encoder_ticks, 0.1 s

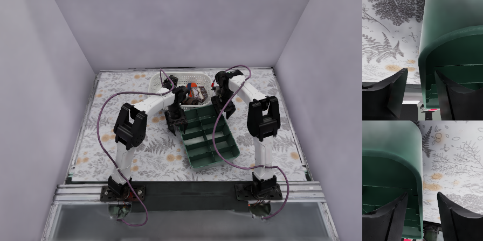R joints 17 124 105 -72 -6 2, 358 -175 70, -4 9 -100, 26 -96 -9, 42. L joints -35 123 101 -72 7 -48, 281 48 63, -13 -8 -99, 24 -97 4, 42. Camera -191 22 943, 52 1 -85, -1 -100 -2
2240,3460,3243,1228,1982,2069,42,1646,3449,3200,1232,2133,1498,42

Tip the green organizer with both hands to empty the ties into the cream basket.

2238,3429,3253,1158,1989,2071,46,1620,3414,3250,1175,2117,1470,46
